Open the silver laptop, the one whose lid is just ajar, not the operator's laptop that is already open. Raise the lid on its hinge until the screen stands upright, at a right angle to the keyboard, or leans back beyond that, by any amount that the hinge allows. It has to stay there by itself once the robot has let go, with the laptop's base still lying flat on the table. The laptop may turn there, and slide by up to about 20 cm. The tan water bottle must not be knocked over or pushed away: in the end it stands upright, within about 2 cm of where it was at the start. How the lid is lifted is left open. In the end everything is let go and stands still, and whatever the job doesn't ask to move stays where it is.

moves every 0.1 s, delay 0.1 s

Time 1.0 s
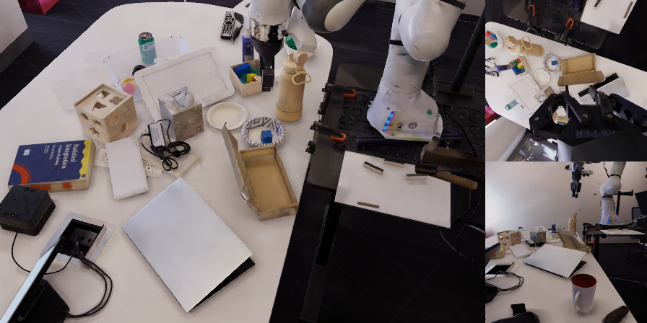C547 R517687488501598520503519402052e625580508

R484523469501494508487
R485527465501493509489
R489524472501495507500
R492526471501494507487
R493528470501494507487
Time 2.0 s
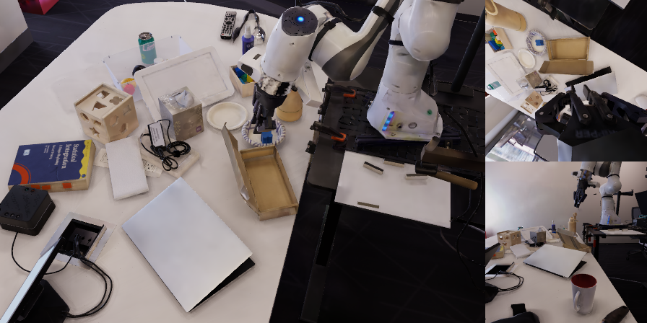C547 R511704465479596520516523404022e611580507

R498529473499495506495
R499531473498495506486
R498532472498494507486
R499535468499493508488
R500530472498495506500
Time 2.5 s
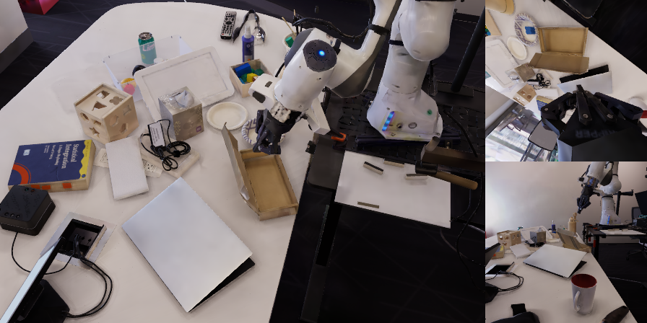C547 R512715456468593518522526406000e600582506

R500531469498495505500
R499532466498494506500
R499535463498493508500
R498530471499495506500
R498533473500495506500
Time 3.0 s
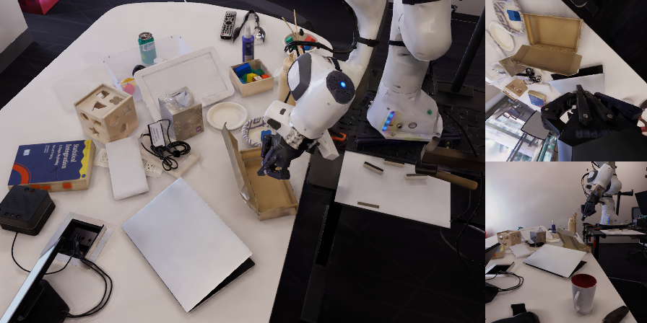C547 R515726446459590514528527408000e587586505

R496534472500494507500
R497538470500493509500
R497532474500495507500
R498535474500495507500
R497537474500494508500
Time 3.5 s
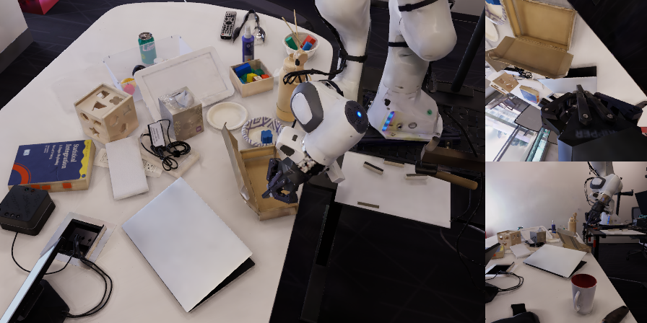C547 R517738437451586510534529410000e575593501

R498541472500493510500
R498535477500495508500
R498537478500495507500
R496535480499495507500
R495534482499495507500
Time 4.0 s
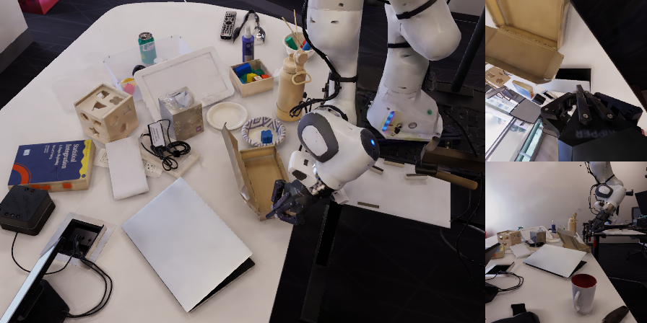C547 R519749431443582506537533413000e566601494

R496532484499496507500
R496527487500496506500
R495522489500497504500
R494518491500498503500
R493514492
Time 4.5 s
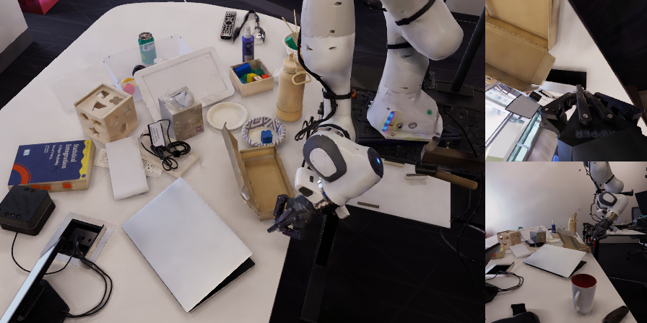C547 R520760427438578503540535415000e560610488

R493513493
R494512494
R494512494
R494512494
R494509494
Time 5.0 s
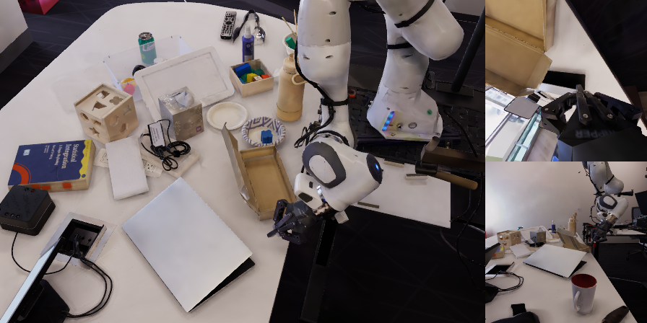C547 R520764426438578503541535416000e558614487

R494507495
R494504495
R494503496
R494502496
R494502496
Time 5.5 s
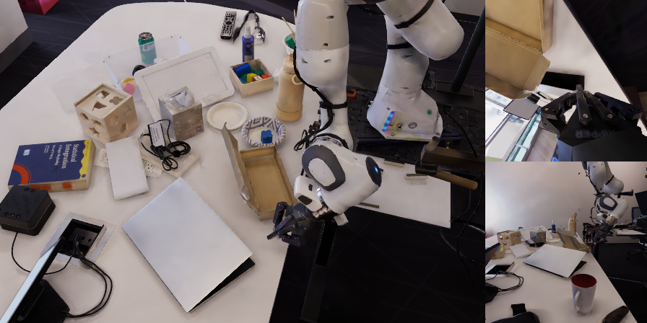C547 R520765426438578503541535416000e557615486

R495502497
R497502497
R499501499
hold
hold
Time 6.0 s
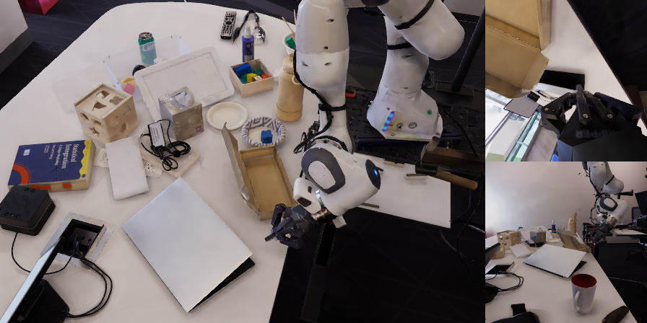C547 R519766424436577502540536416000e557616485

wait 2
R496506500
R493514499
R486524499
R482533498
R477538497
R474540496
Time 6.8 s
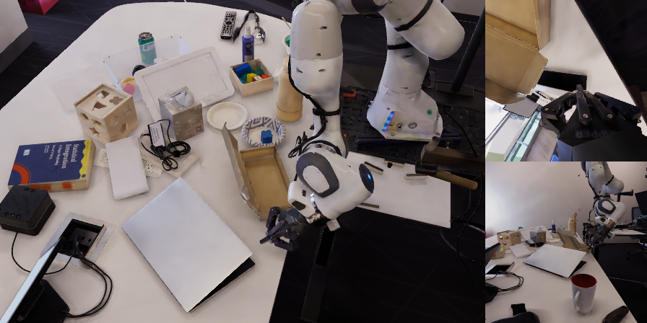C547 R516770425436577502540536416000e555620484

R473535495
R473530494
R478521494
R482515494
R489502493
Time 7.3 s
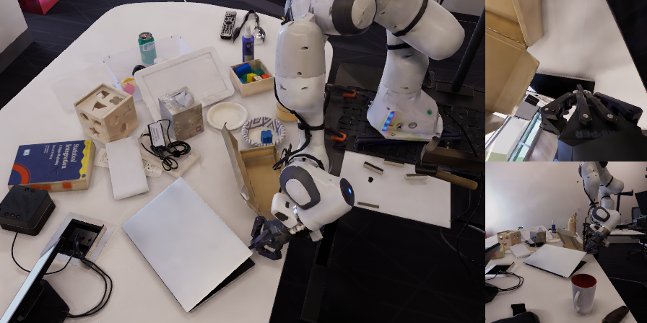C547 R505781425435576503538537415000e549631483

R494492493500498497500
R496479492500498497500
R496469493500498497500
R494460492500499497500
R492453492500499497500
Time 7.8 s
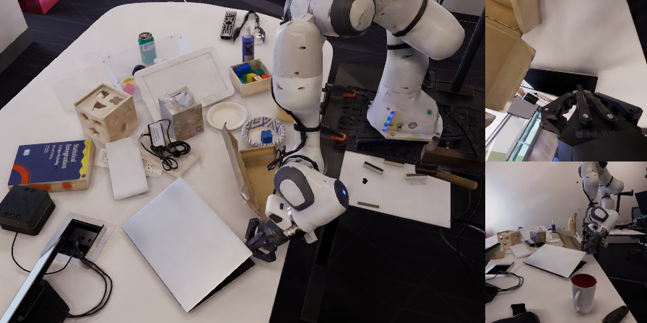C547 R502780423434575502539536415000e549631483

R486445489
R482440487
R476436483
R472435480500497499500
R467437476500497500500
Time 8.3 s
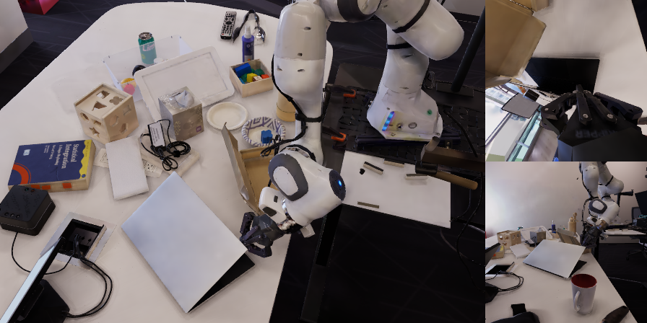C547 R498767420436577503539535415000e552624486

R463439474500497500500
R458444470
R454448467
R453455466500497499500
R454462466499497498500
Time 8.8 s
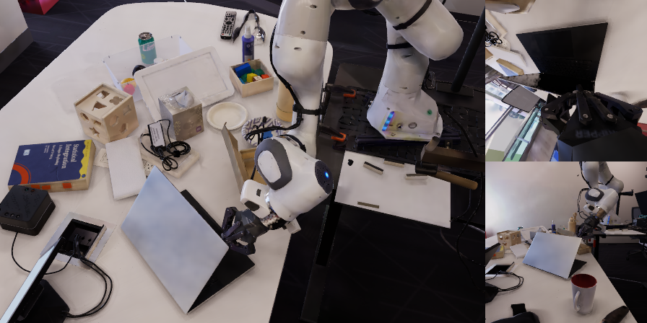C547 R486751411435576502540536416000e554619487

R460470470499497498500
R460477468499498498500
R459482465499498498500
R462485466499498498500
R459489464499498498500
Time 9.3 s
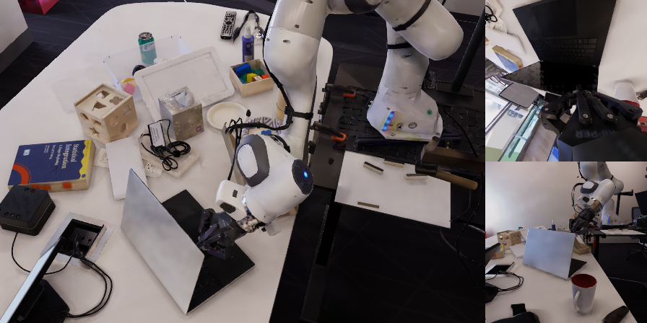C547 R474742403435576501541537417000e553621487

R457492462499498498500
R460494464
R459498463
R457502461
R466502468
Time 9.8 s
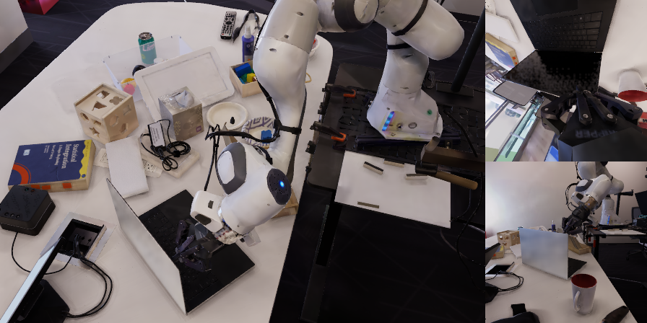C547 R461740393435576500543537417000e550631482

R470504471
R473505474
R487500485499499498514
R499494495499499497509
R514483508499499497540
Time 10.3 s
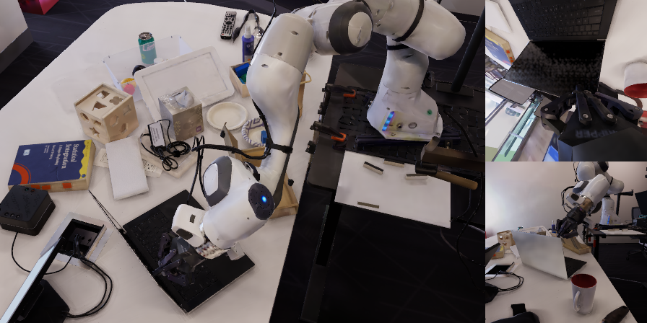C547 R453742386434575500543537417006e549640478

R524472516499499497540
R532460524499499497540
R537452530499500498540
R536451531500500498540
R535454531500500498540
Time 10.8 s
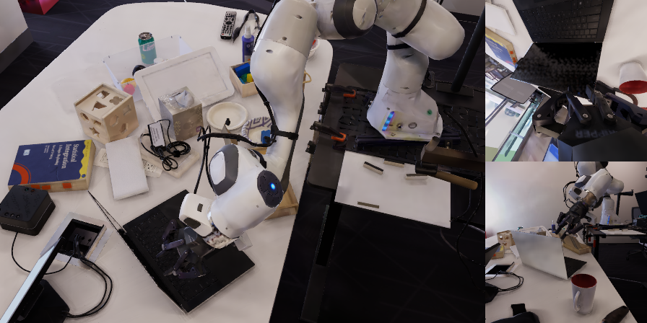C547 R458734389435576499543536417044e550632482

R528468525500500497538
R522480520500500497529
R517490514500500497520
R514496510499500496510
R511497507499500496500
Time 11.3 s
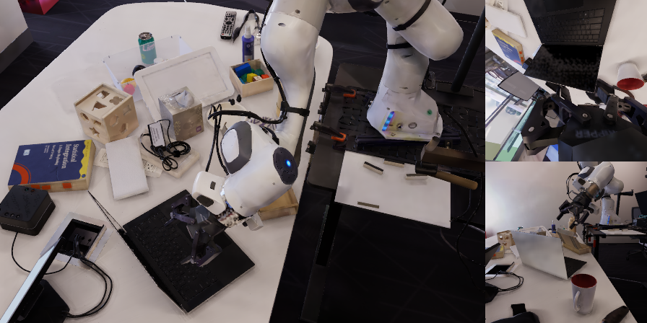C547 R463725394434575500543538418087e554620486

R509496506498500497500
R507494505
R505494503
R503495502
R502498500
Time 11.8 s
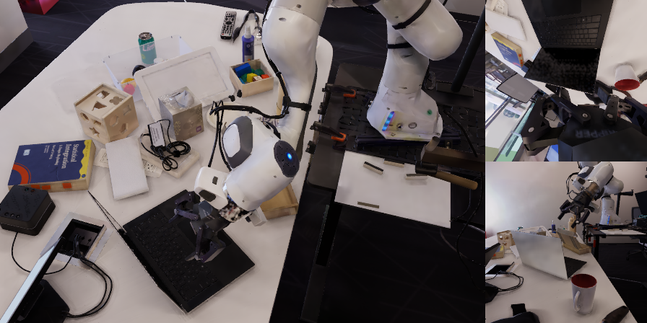C547 R466724396436577499544535417088e554618488

hold
R500502498
R499502498
R498502498
R498502498
R498502498
R498502498
R498502498
R498502498
R498502498
R498502498
R498501498
R498501498
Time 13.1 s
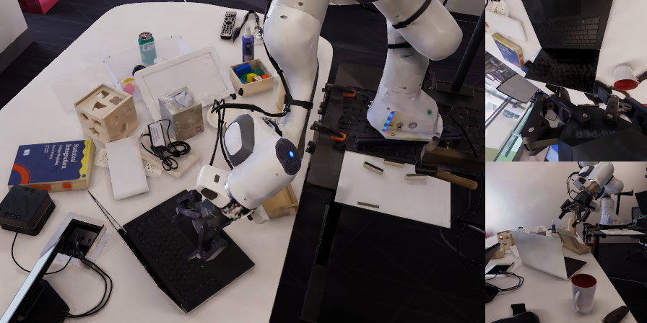C547 R466724396436577499544535417088e555617488

R497500498
R498500498
R498499498
R499499499
hold
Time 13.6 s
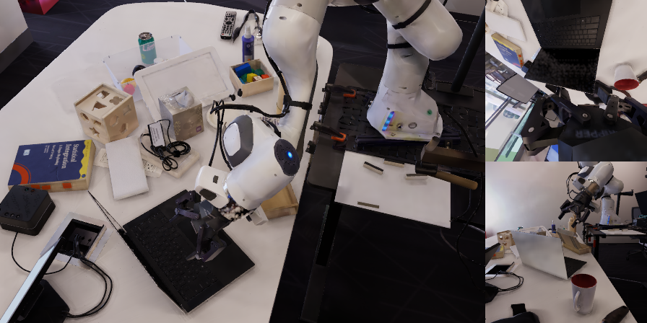C547 R466724396436577499544535417088e554617488

hold
hold
hold
hold
hold
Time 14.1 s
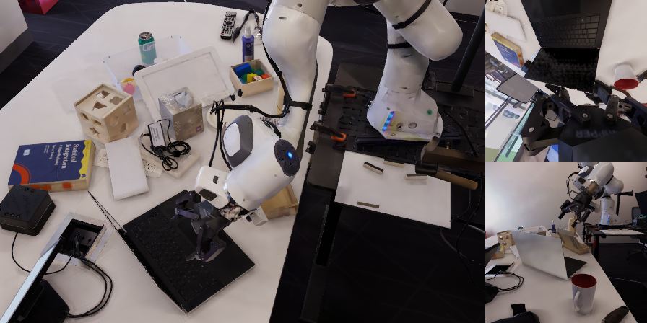C547 R466724396436577498544535417088e554617488

hold
hold
hold
hold
hold
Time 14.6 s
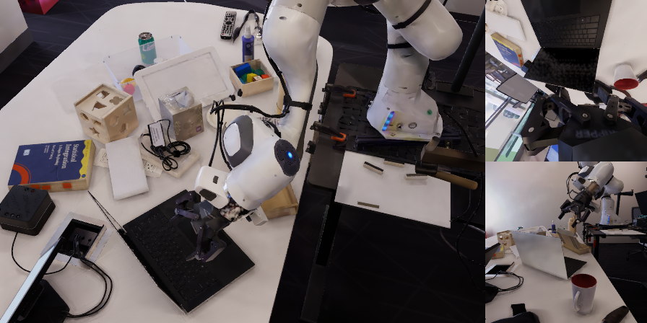C547 R466724396436577498544535417088e554617488

hold
hold
hold
hold
hold
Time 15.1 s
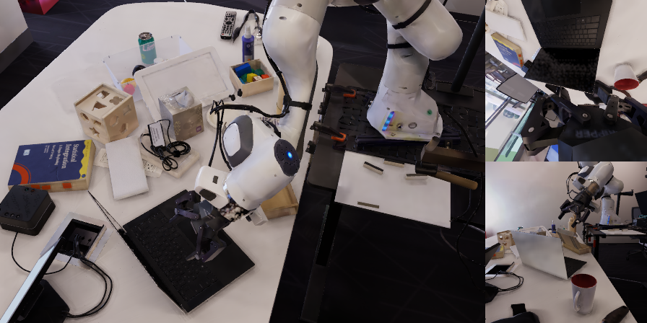C547 R466724396436577498544535417088e554617488

done
